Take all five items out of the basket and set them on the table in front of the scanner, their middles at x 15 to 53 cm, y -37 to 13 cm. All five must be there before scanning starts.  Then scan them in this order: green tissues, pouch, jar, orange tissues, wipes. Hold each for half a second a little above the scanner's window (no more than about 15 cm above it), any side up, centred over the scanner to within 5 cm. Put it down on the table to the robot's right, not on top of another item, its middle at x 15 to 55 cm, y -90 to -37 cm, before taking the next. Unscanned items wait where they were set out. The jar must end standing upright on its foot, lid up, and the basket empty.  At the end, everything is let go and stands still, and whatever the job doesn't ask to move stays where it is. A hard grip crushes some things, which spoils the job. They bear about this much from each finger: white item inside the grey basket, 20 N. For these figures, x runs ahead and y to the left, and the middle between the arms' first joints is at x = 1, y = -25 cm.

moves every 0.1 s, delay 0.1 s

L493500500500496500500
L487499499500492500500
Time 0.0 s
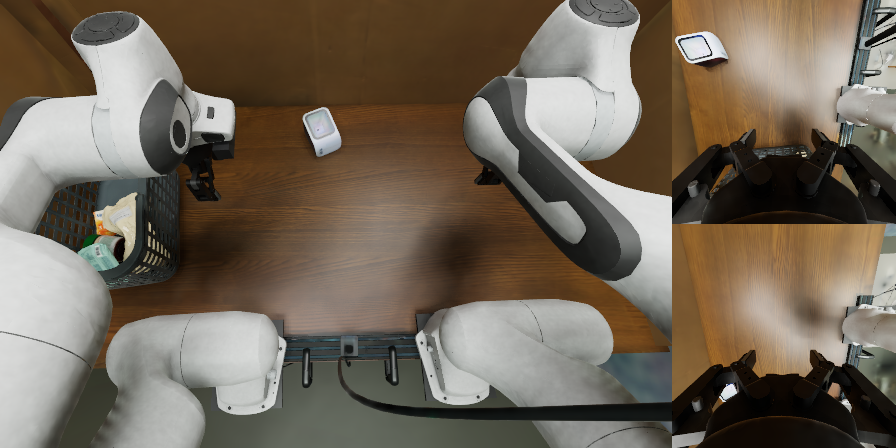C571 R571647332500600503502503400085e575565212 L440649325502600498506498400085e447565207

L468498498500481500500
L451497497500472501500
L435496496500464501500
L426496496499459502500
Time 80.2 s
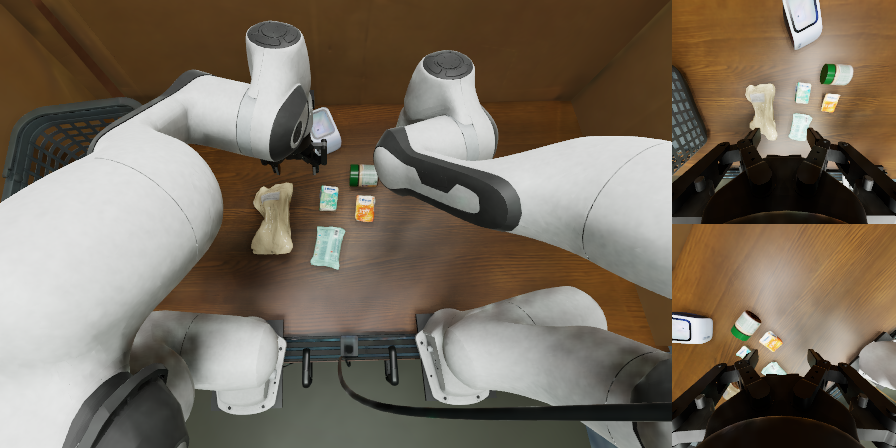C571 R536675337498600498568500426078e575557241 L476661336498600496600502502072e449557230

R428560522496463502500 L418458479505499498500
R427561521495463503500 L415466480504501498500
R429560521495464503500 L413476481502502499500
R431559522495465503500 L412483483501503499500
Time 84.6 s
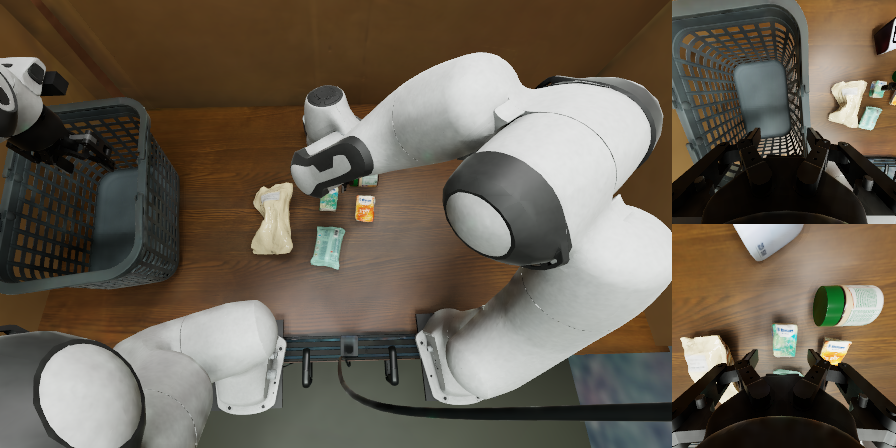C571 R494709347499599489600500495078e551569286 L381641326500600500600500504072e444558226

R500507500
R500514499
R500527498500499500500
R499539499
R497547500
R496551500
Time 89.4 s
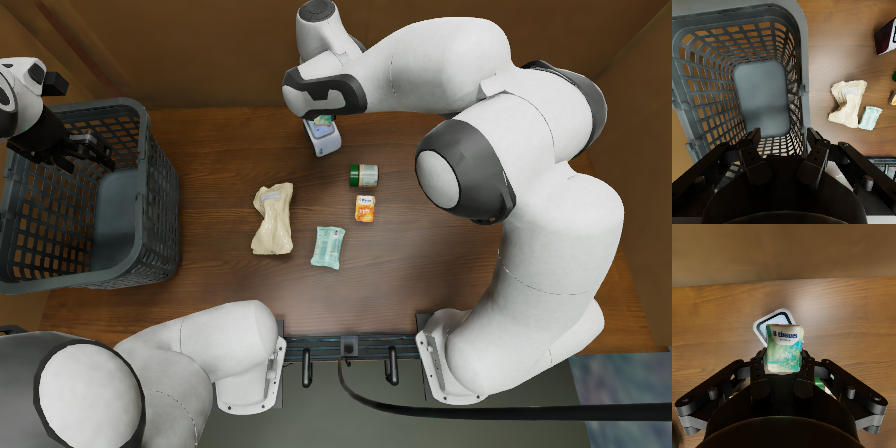C571 R491692396499600507600501498046e549579300 L381641326500600500600500504072e444558226

R501495498497498499490
R501496498497498499490
R500496498
R499498499
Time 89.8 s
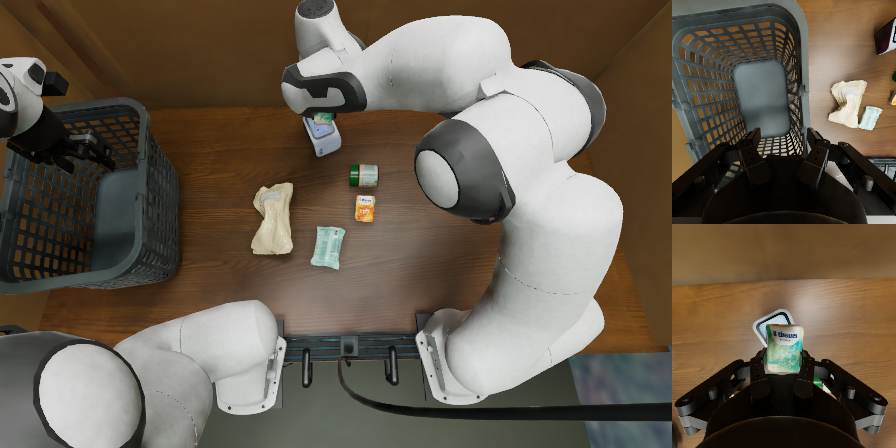C571 R491691396500600506600500499046e549579300 L381641326500600500600500504072e444558226

R499499499
R498501499
R498501498
R498501498
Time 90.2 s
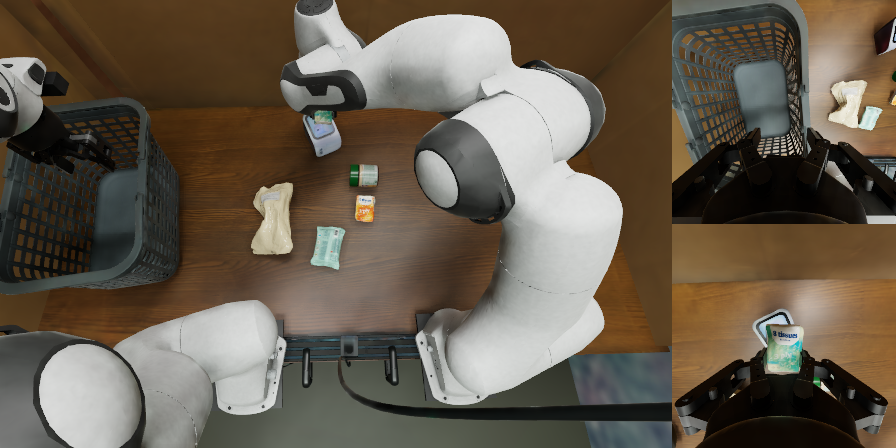C571 R491690396501600505600499500046e549580300 L381641326500600500600500504072e444558226

R498500499
hold
hold
R508500497
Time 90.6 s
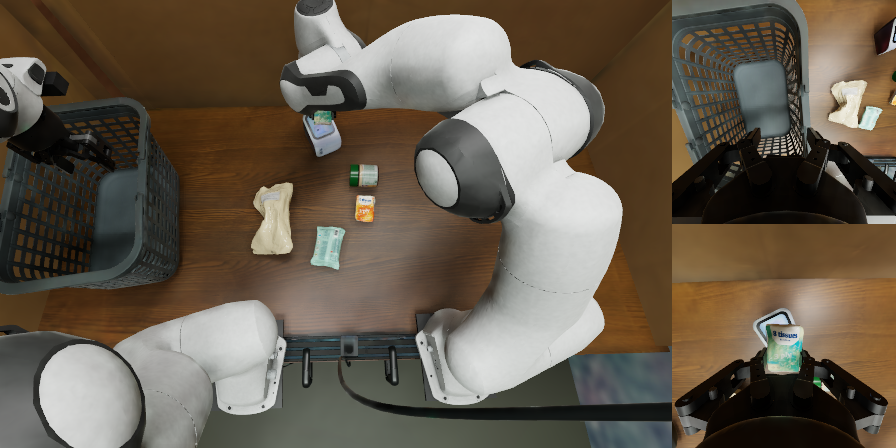C571 R491691396500600505600500500046e549580300 L381641326500600500600500504072e444558226

R517501494499500500490
R541502486497499500490
R562503477496499500490
R581502468495498500490
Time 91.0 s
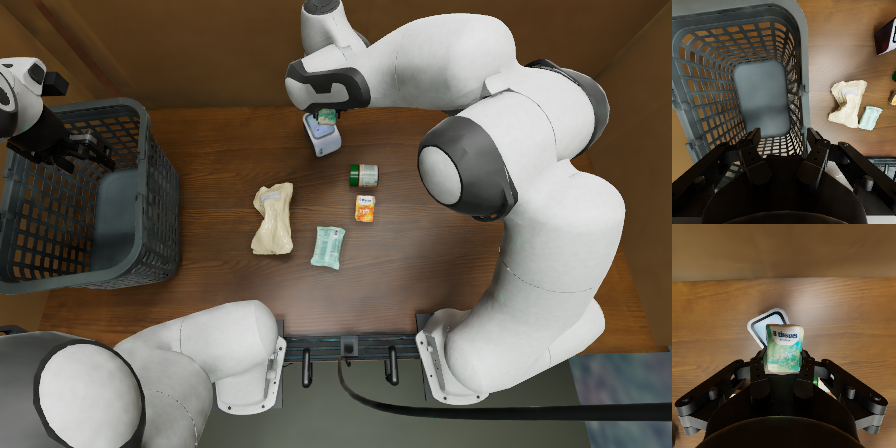C571 R496692396500600503600500500046e551579300 L381641326500600500600500504072e444558226

R591499462496498500490
R594499458496498501490
R593501456497498501490
R589513456497498501490
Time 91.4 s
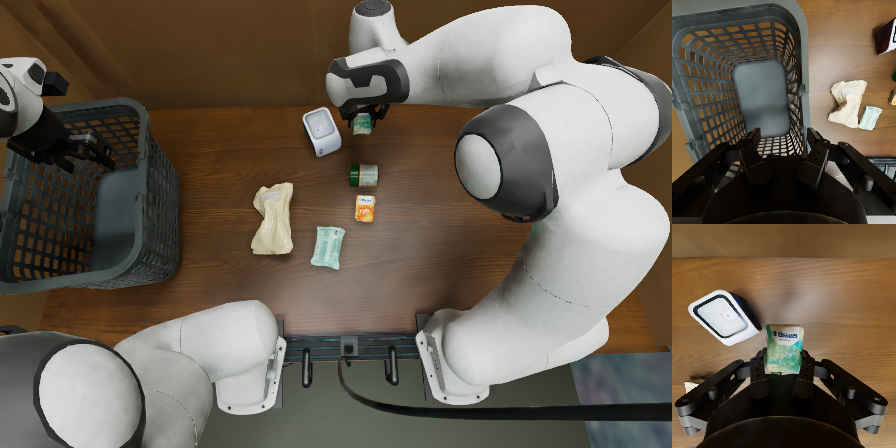C571 R522694389501600494600499502046e560573297 L381641326500600500600500504072e444558226

R585525458497498500490
R573541463
R561554469500499500490
R542555476
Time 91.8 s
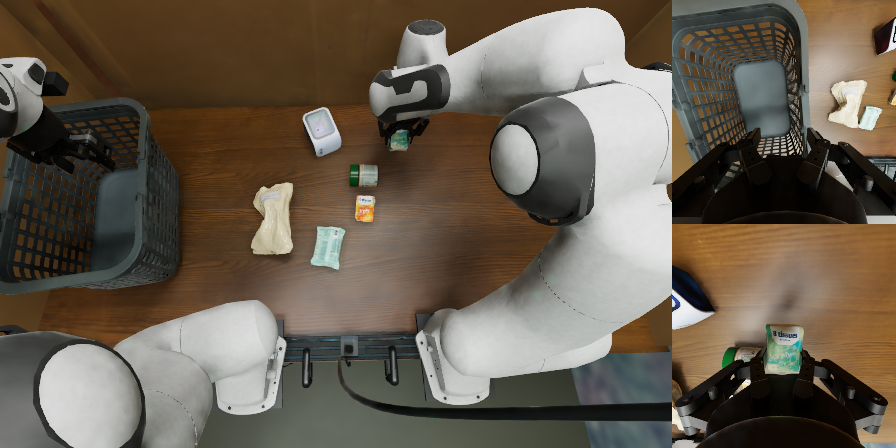C571 R547702379501599488600500504046e567570294 L381641326500600500600500504072e444558226

R528554484
R514545491
R507537496
R504527499
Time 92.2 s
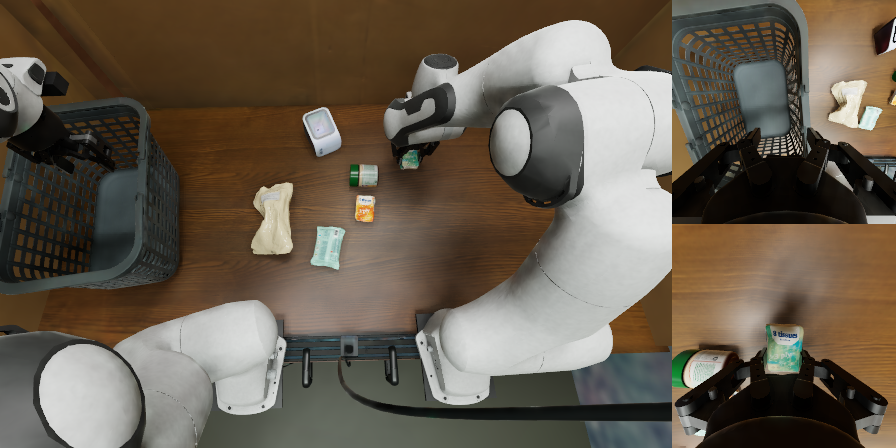C571 R555717374500599487600501504046e569573299 L381641326500600500600500504072e444558226

R505521500
R505513501
R505507502
R505504502502500499526
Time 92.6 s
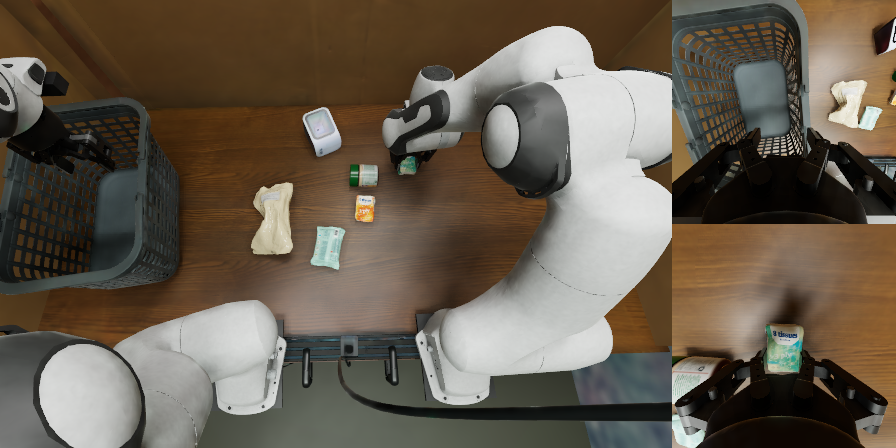C571 R555723373499599487600501504046e569576302 L381641326500600500600500504072e444558226

R505502502503500499526
R505502501502500499526
R504502500501499499516
R502502497501499499507
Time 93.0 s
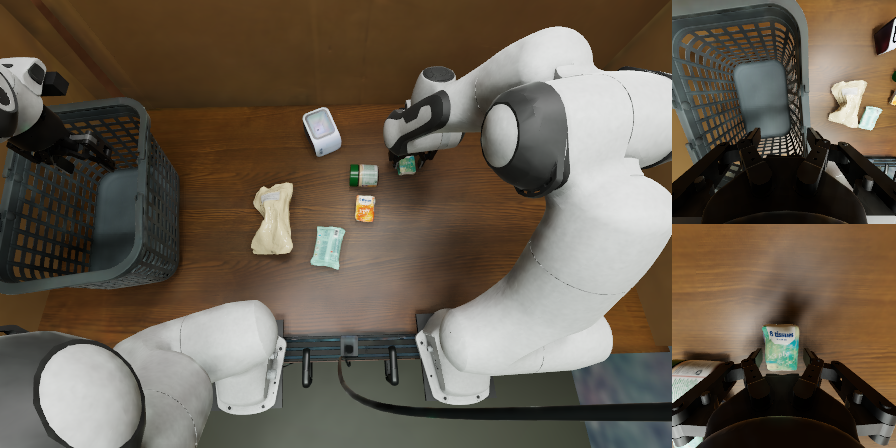C571 R556724375499599489600501503069e569576303 L381641326500600500600500504072e444558226

R500501497
R499500497
R500499498
R501498499
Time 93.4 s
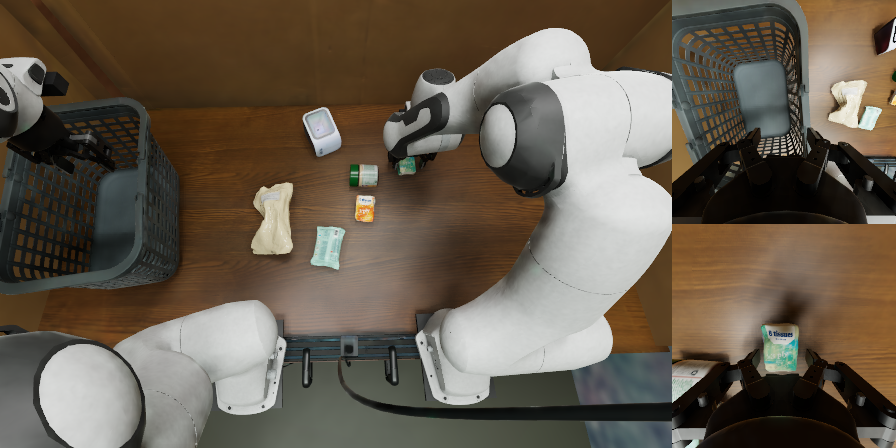C571 R556724374500599490600500504072e569577303 L381641326500600500600500504072e444558226

R501498500
R501498500
R500498500
R500498499
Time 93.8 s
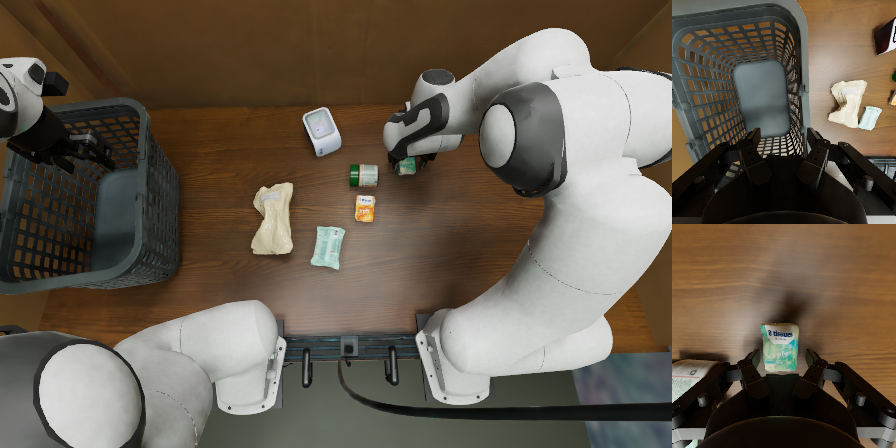C571 R556724374500599490600500505072e569577303 L381641326500600500600500504072e444558226

R500498499
R500498499
R500498499
R500498499
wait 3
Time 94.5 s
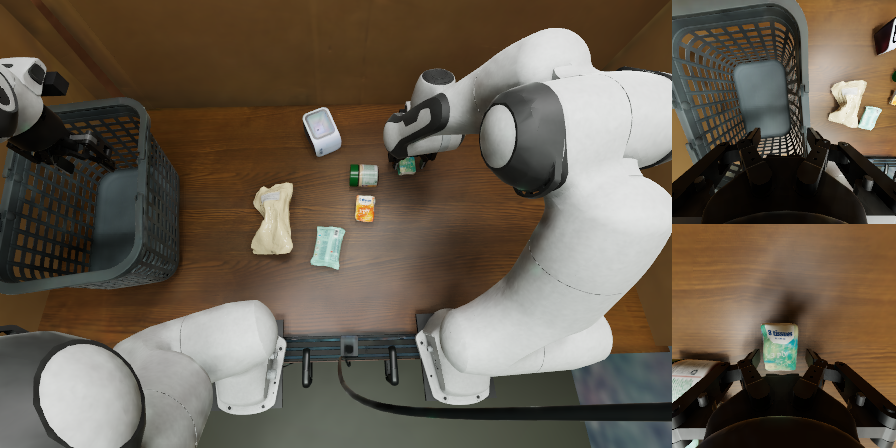C571 R556724374500599490600500504072e569576302 L381641326500600500600500504072e444558226

R500491501
R500483502
R493466500499500500513
R487452496498500500513
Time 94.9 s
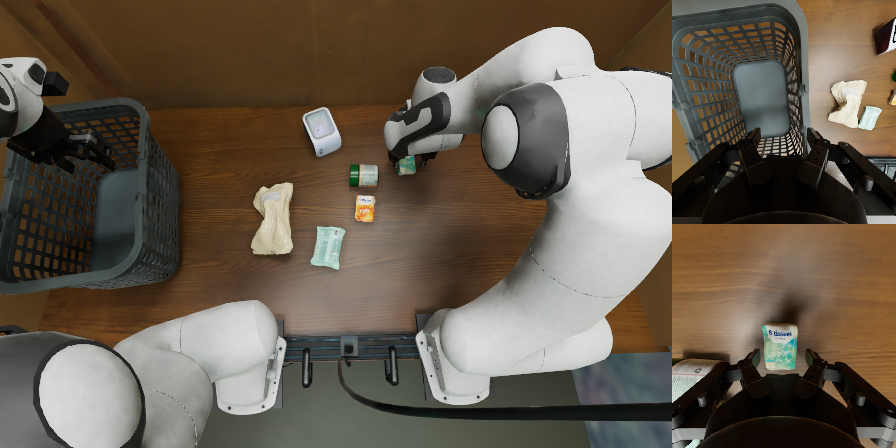C571 R556722375500600491600500504073e569575300 L381641326500600500600500504072e444558226

R466447484497501499510
R447448473497501499500
R430458461497501498500
R421467454496500498500
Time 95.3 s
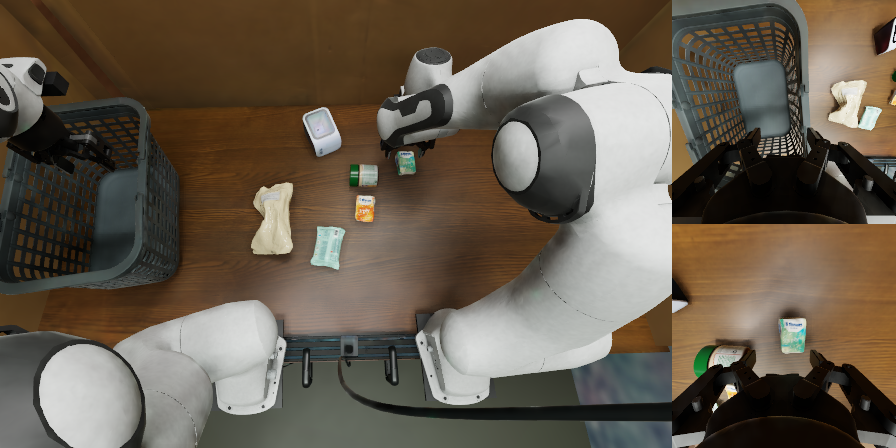C571 R547708373501600491600499503085e567569292 L381641326500600500600500504072e444558226

R419479452496500497500
R420487453496501497500
R421494455496501497500
R422498457496501497500
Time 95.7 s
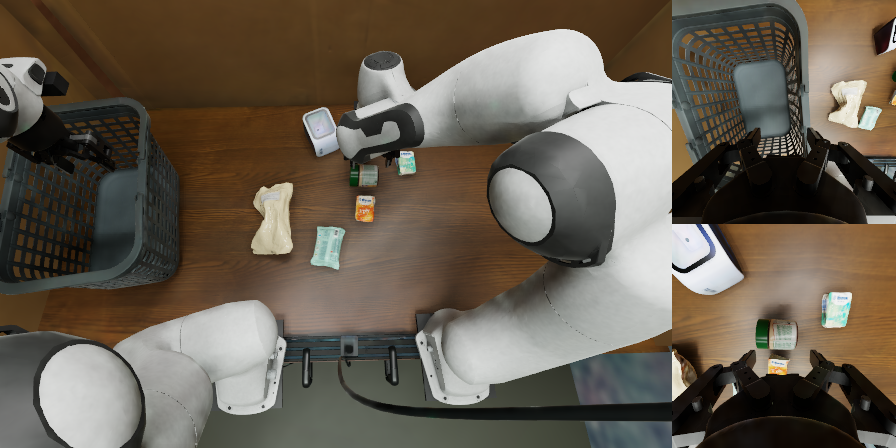C571 R524701361503599490600498503085e562565284 L381641326500600500600500504072e444558226

R422499459496501496500
R421500461496501496500
R418500464496501496500
R415501466496501496500
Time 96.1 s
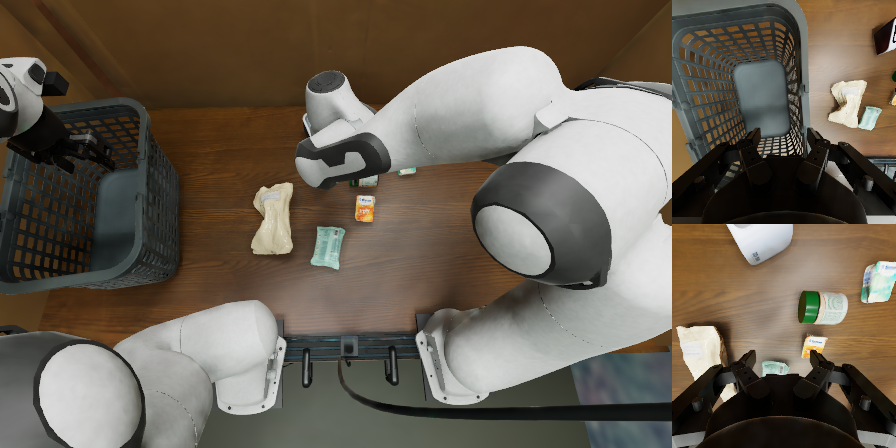C571 R497700345505599489600495502085e555565281 L381641326500600500600500504072e444558226

R416502468495502496500
R417502470495502497500
R427502475495501497500
R437502480495501497500
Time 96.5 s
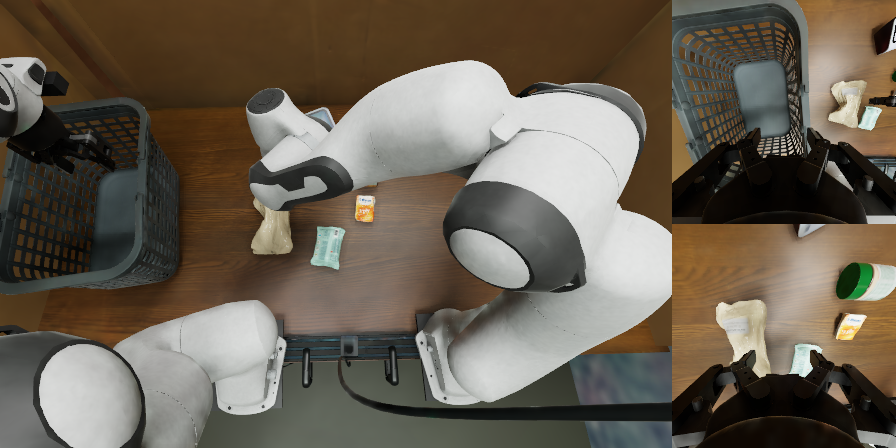C571 R473698333507599488600493501085e547568281 L381641326500600500600500504072e444558226

R454503488495501497500
R466504494496501497500
R479505499496500498500
R487505501496500498500
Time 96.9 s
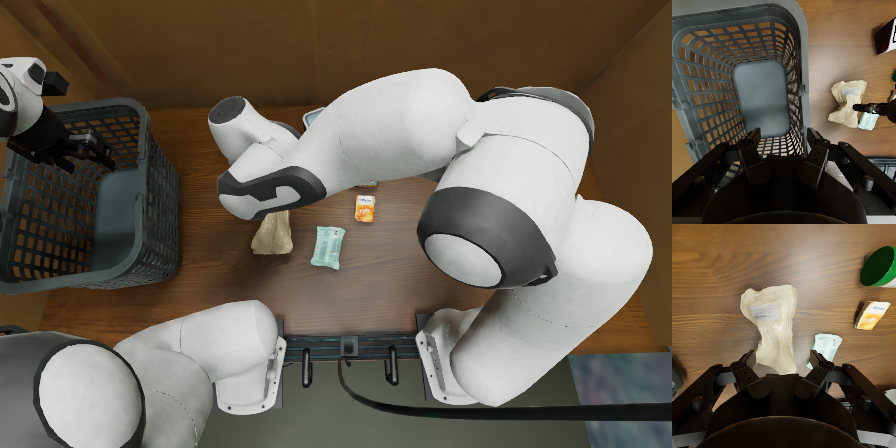C571 R461697328508599487600491500085e542571283 L381641326500600500600500504072e444558226

R492504501496500498500
R494504501497500498500
R494503501497500498500
R494503501497500498500
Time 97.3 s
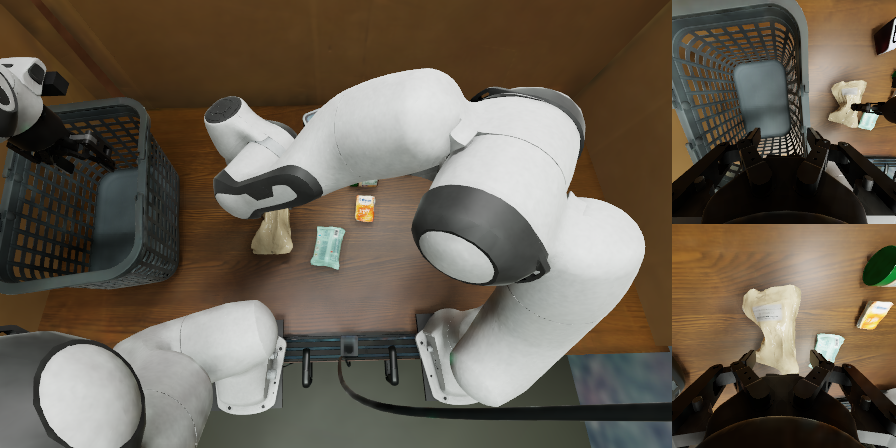C571 R460697329509599487600491500085e540572284 L381641326500600500600500504072e444558226

R493503501497500499500
R494503500
R496502500
hold
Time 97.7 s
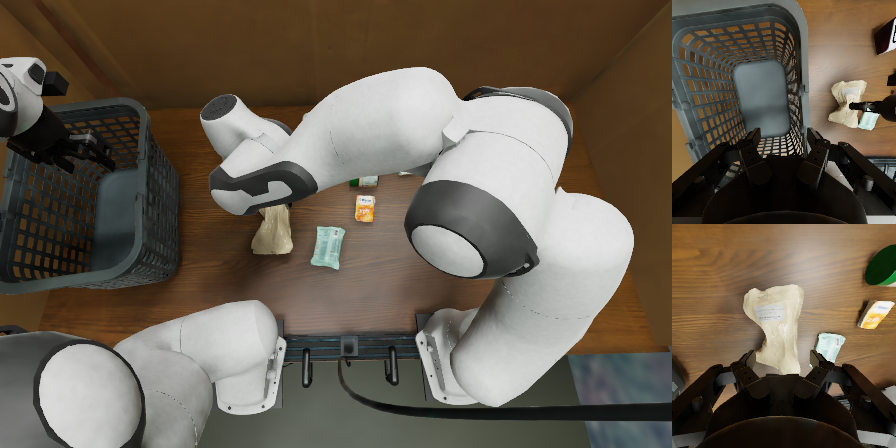C571 R458698329510598484599490500085e539574286 L381641326500600500600500504072e444558226

hold
R502498500
R502498499
R502498499
R502499499
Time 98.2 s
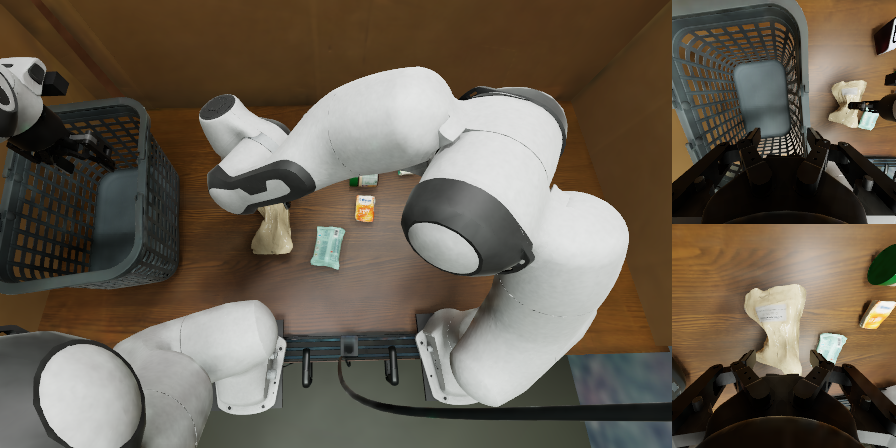C571 R457699329510598484599490500085e539575286 L381641326500600500600500504072e444558226

R502499499
R502499499
R502499499
R502499499
R502499499
R502499499
R502499499
R502499499
R502499499
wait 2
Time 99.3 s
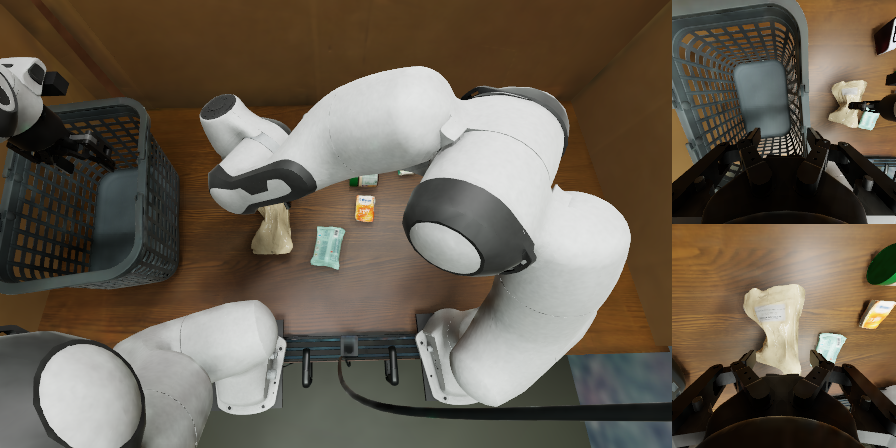C571 R458698329510598484599489500085e539574286 L381641326500600500600500504072e444558226

hold
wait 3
R499506504496498499500
R499512507491497498500
R499523509486495496500
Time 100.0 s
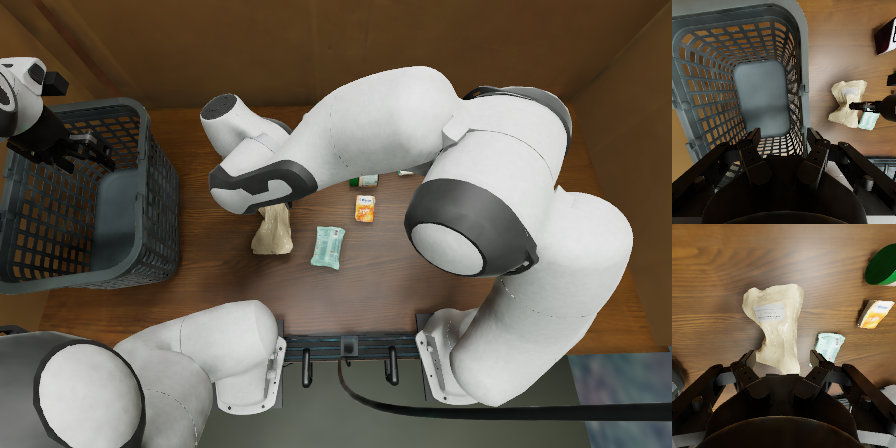C571 R459698329511598483599489501085e539575287 L381641326500600500600500504072e444558226

R496534512483495496500
R493543508486496497500
R491549502490498499500
R491549496493499500500
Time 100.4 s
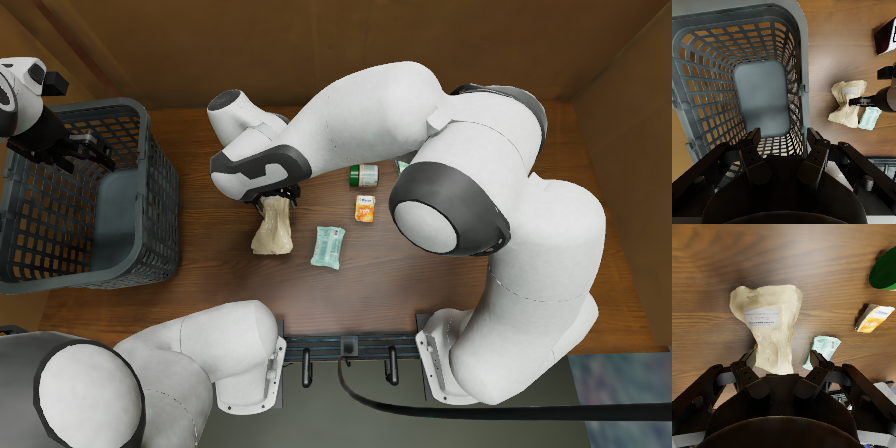C571 R462705330516595473599485506085e537580293 L381641326500600500600500504072e444558226

R491546493496499500500
R491542494
R492541495
R494538496
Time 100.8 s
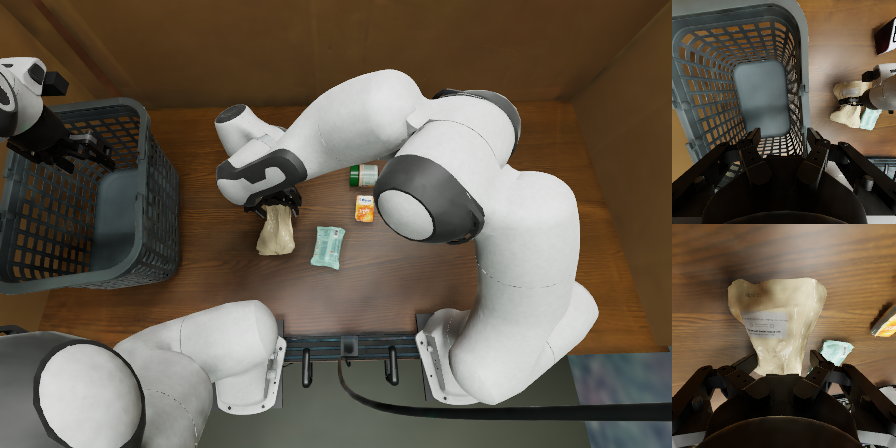C571 R461715328517593469599484507085e534586297 L381641326500600500600500504072e444558226

R494534497
R494525501
R494517503
R494512505
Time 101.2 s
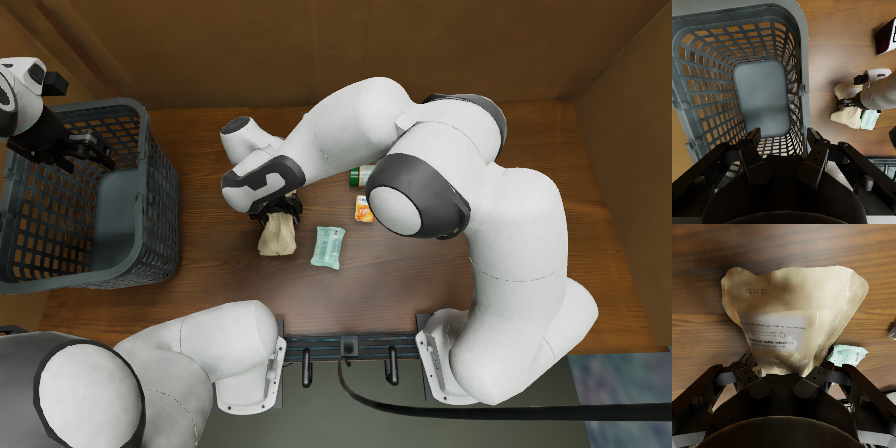C571 R461722325517593467599485507085e532589299 L381641326500600500600500504072e444558226

R494511505
R494511505
R494511505
R495511505
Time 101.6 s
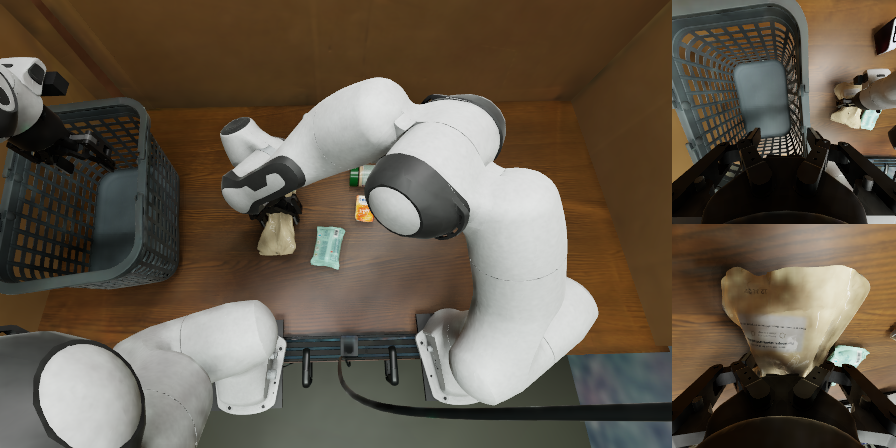C571 R461723326516593467599485507085e532589299 L381641326500600500600500504072e444558226

R496509504
R496508503
R497506503
R497505502
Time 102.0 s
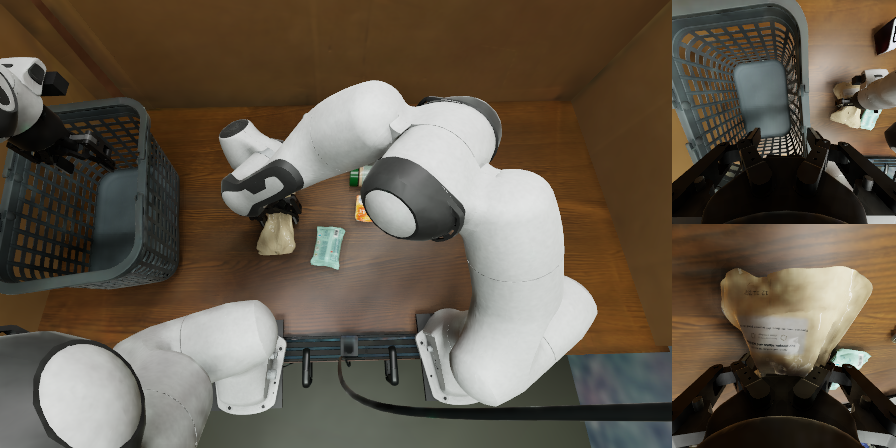C571 R461724326517594469599485508085e531590299 L381641326500600500600500504072e444558226

R498505502
R498505502
R498505502500500501486
R498505502500500501486
R498505502500500501490
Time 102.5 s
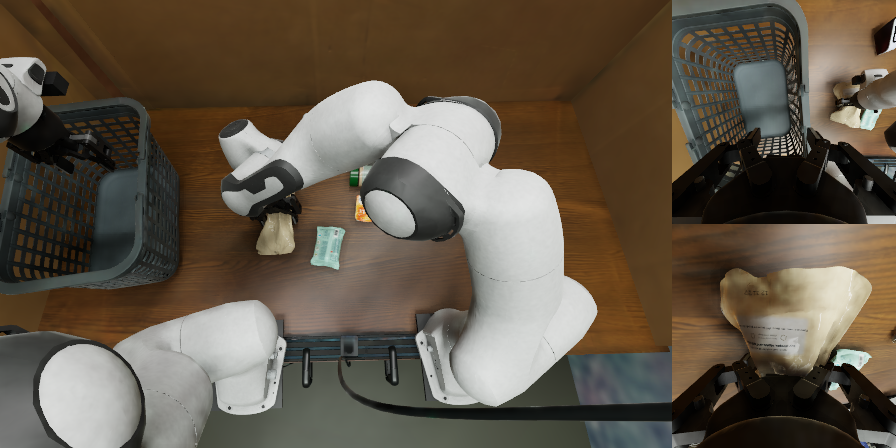C571 R460724326517594469599485508077e531590299 L381641326500600500600500504072e444558226

R498505501
R499505501
R499505501
R499505501
R499505501
R499505501
R499505501
R499505501
R500496502
R500488504
R503464510502500502500
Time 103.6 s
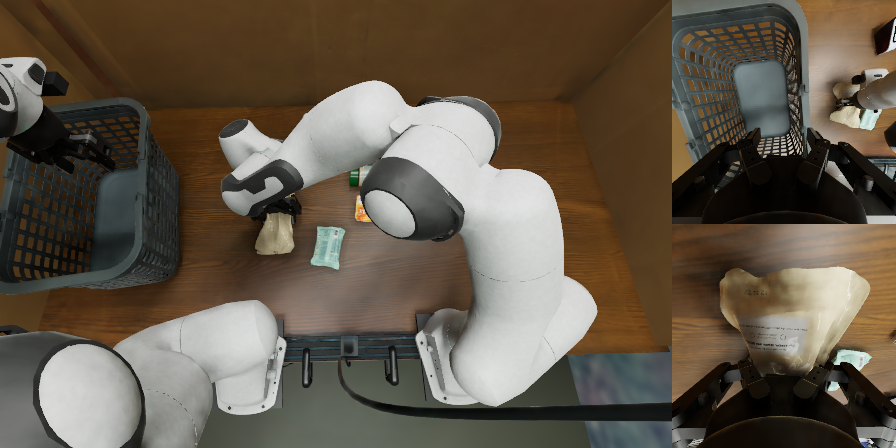C571 R460724327517594469599485508071e531590299 L381641326500600500600500504072e444558226

R507440515504500502500
R516421528505500503500
R527409537506500502500
R540417550508500503500
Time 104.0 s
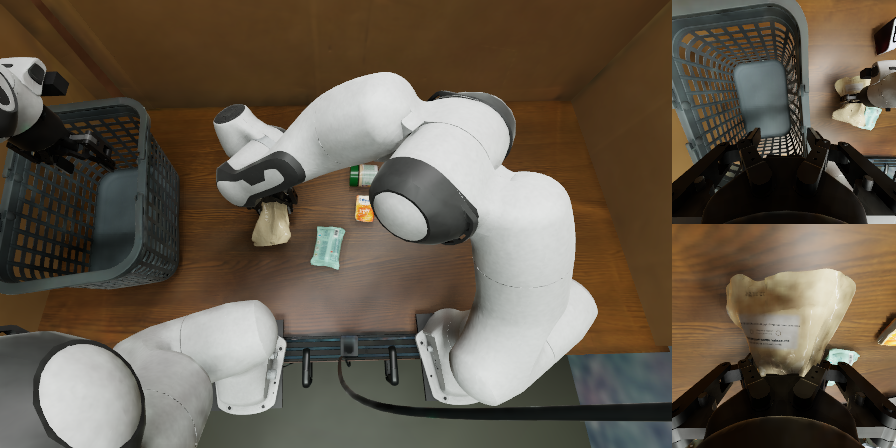C571 R459712334513596475599488506071e534585296 L381641326500600500600500504072e444558226

R548431559509500504500
R554455566509500503500
R557474570509500503500
R554487573509500503500
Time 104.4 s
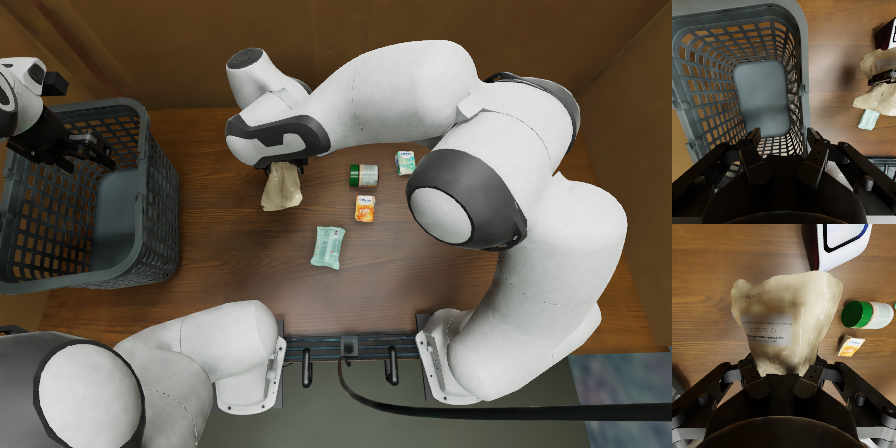C571 R469694355508599485600493504071e543577293 L381641326500600500600500504072e444558226

R550493575510500504500
R545493575510499504500
R540493575510499505500
R532494566508499504500
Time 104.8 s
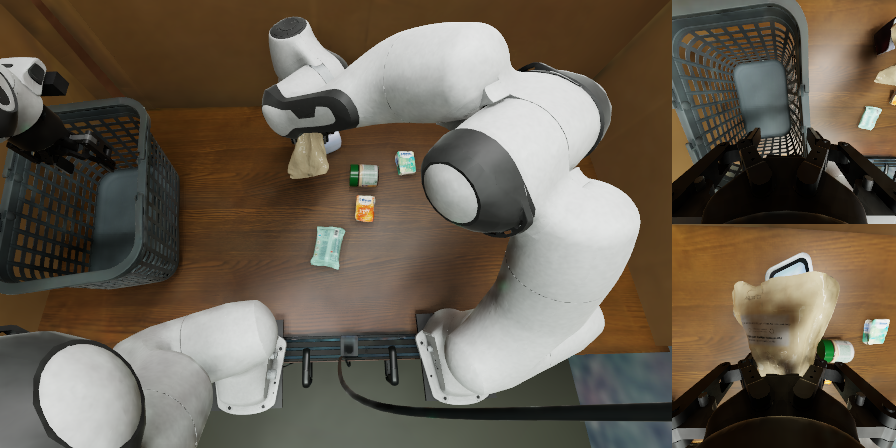C571 R485692378504600497600496503071e549576296 L381641326500600500600500504072e444558226

R526495558507499504500
R518496542504499503500
R511496529503499502500
R505496517
